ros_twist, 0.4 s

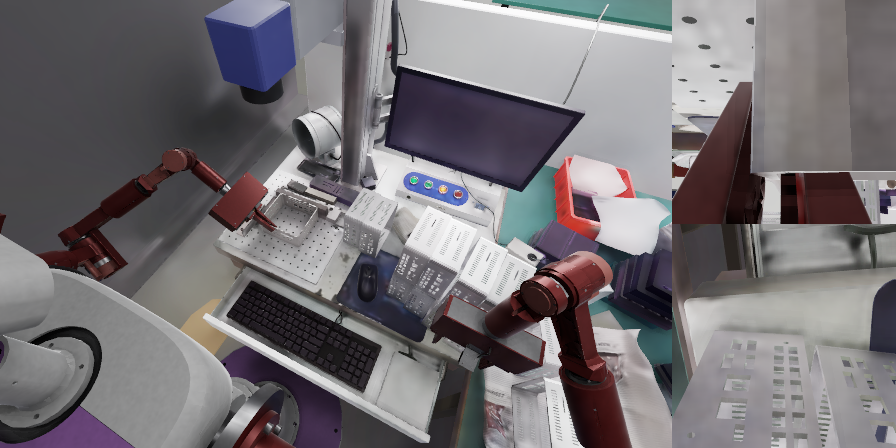R 321 -418 126, -1 2 -100, 7 100 2, 92. L 451 152 54, -1 -80 -59, 100 0 -1, 3. Camera 75 -249 789, 52 25 -81, 44 -90 0

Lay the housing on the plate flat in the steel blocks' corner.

right_twist: {linear: {x: 0.000, y: 0.000, z: 0.000}, angular: {x: 0.00, y: 0.00, z: 0.00}}
right_gripper: {position: 0.092}
left_twist: {linear: {x: 0.007, y: 0.008, z: -0.011}, angular: {x: 0.00, y: -0.01, z: -0.01}}
left_gripper: {position: 0.020}
